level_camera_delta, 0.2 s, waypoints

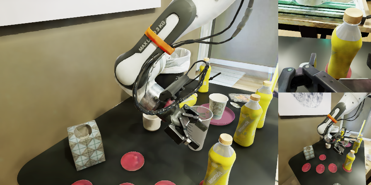R 175 382 415, 73 50 -47, -54 0 -84, 87. Camera 564, -2 46 89, 100 5 0

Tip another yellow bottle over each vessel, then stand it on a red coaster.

R545453538504519492501
